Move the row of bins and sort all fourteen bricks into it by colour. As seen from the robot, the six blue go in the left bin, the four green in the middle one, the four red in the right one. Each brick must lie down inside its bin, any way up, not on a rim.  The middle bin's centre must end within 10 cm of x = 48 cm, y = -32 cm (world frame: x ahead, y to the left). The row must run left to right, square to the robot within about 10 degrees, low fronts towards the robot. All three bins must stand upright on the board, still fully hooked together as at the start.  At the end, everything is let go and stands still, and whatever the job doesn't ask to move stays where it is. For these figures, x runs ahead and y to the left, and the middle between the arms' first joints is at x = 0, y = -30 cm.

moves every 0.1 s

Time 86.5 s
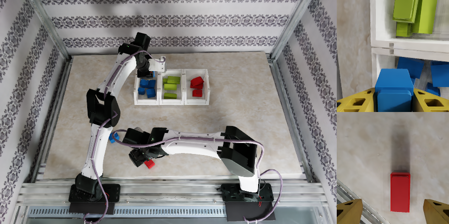C560 R469722326471594519576510564059 L474712427524591535501536407031

R503509498 L502499500
R502508498 L501495501
R500505499 L500496501
R499504500
R499504500 L499502499
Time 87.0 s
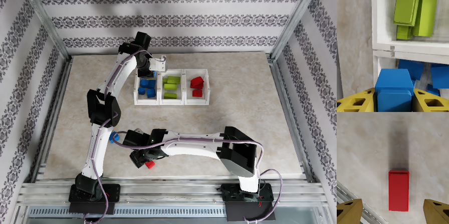C560 R469724326473594519576509565059 L475711427525590535501536407031

R499503500 L499502499
L499502500
L499502500
hold
hold
L499502500
L499502500
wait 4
R501512500499500497500 L500514499497500501490
R502524499498500494500 L500527499495500502490
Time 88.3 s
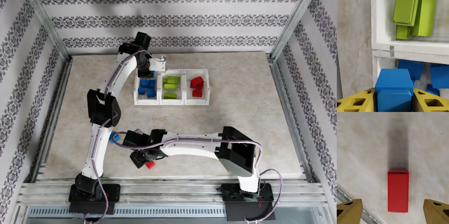C560 R470726326475595518576507565059 L475712427525591535501536407031

R505535499497500491500 L500538498493499503490
R506539498497500490500 L500545497492499503490
R505529499497500492500 L500536498493499503490
R503520499498500495500 L501524501496499502490
R502512499499500497500 L502510503
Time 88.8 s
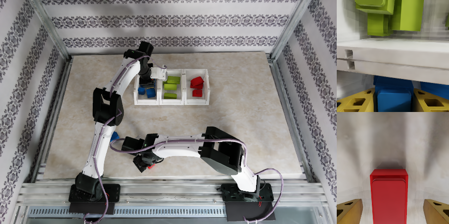C560 R473739325487598515576500564059 L474728425521595524500524403031

R501509499499500498500 L502499503
R502511499499500497500 L503498503
R503515499498500496500 L502499503
R501507499499500498462 L502497503502499500514
R500502500499500499462 L502496503502499500511
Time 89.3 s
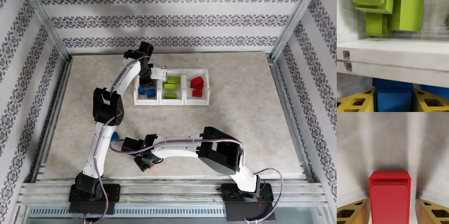C560 R472741325487598515576500564037 L474728425521595524500524403036

R500498501500500500460 L503482504505500499510
R500493500500500501470 L503469506507500498500
R499480503501499504470 L501451502510499496500
R497467506502499507470 L498434499513498495500
R505451522503495509490 L486439477512495494500
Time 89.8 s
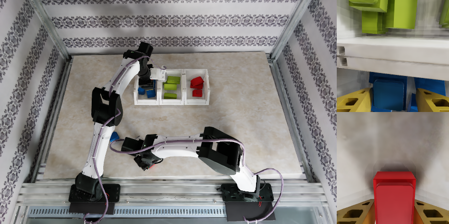C560 R472739325486598515576501565031 L473726422521595523500524403042

R513437537505491511490 L476446461511492493500
R531442559505485506490 L464462445509488492500
R546458571504481500490 L460471445510485491500
R556476573503476494490 L455480446509482490523
R558483570501472491490 L454483446508481490523
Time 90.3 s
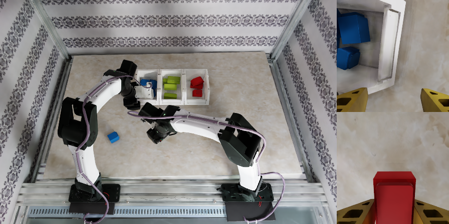C560 R483726349480596520571500571031 L459723393520596522511520403052

R554480567501468493490 L455484445508479490513
R548476569502467496490 L456486442507478490500
R548481569501465497490 L458489443506477491500
R550489567500465496490 L460491445506477491500
R551491565499463496490 L471492461506481493500
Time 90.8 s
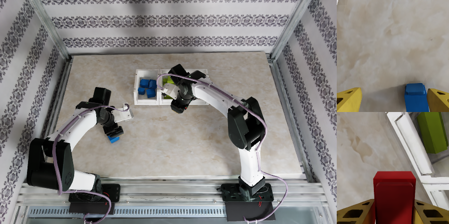C560 R506719382482597519549492587031 L439724364519595526538517409064

R550489564500463498490 L481492474505485494500
R546487561501462499490 L492491492505491495500
R542487557500463500490 L496492498504494496500
R532491536499468500490 L498492501503496497500
R523497514496473501490 L499491503504497498500
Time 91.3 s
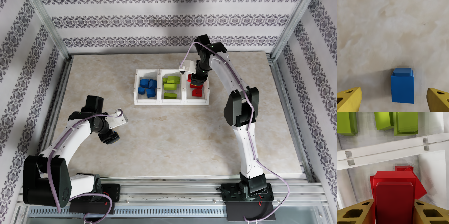C560 R527715417479596520515483597031 L434725357519594529548517414064

R512501489492481500490 L499490503504497498500
R501498484493486502490 L499490503504497498500
R497498483494491503490 L499491503504498498500
R497497487495494503490 L500494502503499499500
R496497489496495504490 L500498501
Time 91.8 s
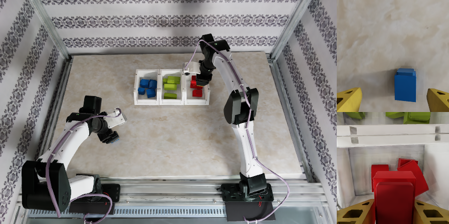C560 R530716416479597515505486599031 L434722357520592533550519415064

R497496490496496504490
R497496493497497503490
R498496495499498502490
R499497499
hold
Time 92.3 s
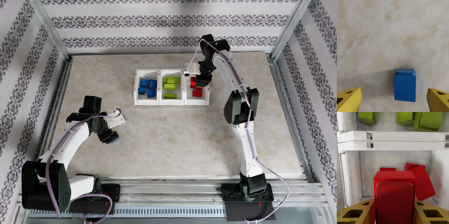C560 R529716414475596510501489599031 L434722357520592533550519416064

hold
hold
hold
R500498501
R500496502
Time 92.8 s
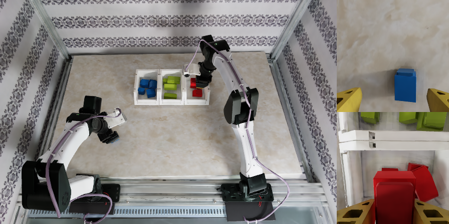C560 R529717413476597509500491600031 L434722357520592533550519416064

R500496502
R500495502
R500495502
R500494502
R500494502
R500495502
R500495502
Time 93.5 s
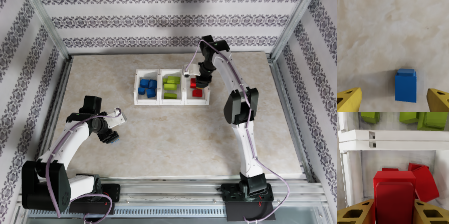C560 R529717413476597509500491600031 L434722357520592533550519416064

R501495501
R501496501
R501497500
hold
R501502500
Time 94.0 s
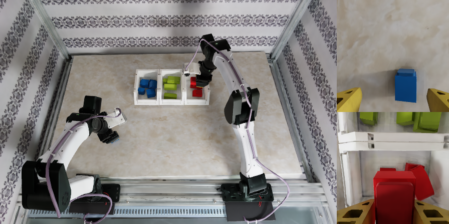C560 R529715414475596511501489599031 L434722357520592533550519416064

R501503500
R501503500
R501517499496500499490 L498513497494498500500
R501530498493500498490 L496525494487496500500
R501543497490500497490 L495537490481496500500
R502556495487500496490 L495544487478496501500
R502559495487500496490 L497535488482497500500
R502552495488500497490 L499525490487497500500
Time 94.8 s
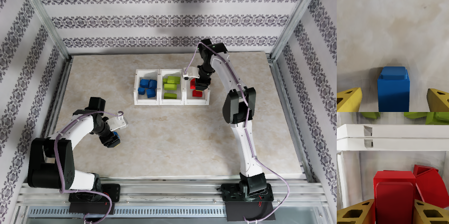C560 R529723413477597505500495600031 L432734354518597515551504414064

R501540496491500497490 L499516493491498500500
R502534496492500498490 L500513494493498500500
R501533496493500498490 L500513492492498500500
R502533496493500498490 L500513492492498500500
R501527497494500498514 L500509493494498500460
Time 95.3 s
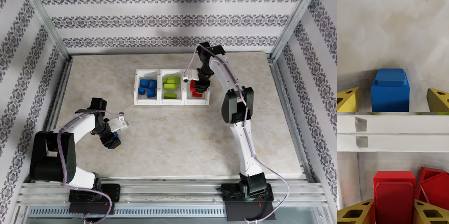C560 R529728413478597502500498600031 L432738353518598510552499415055

R501523496495500498510 L500504495496498500460
R501510498497500499509 L500500497498499500460
R501497500500500500500 L500497498499499500470
R502473500505502501500 L502485505505500499470
R503449500510503503500 L503472512511500499470
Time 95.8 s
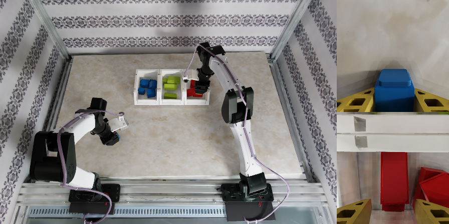C560 R529727412477597502500498600041 L432737354518598512552501415031

R515447485511510502500 L514462528515506499490
R527454472510517501500 L525459540515512500490
R543473455506527499500 L540464557510518501490
R552486454506535498500 L549472565506523503490
R558494452506541498500 L553483568501523504490
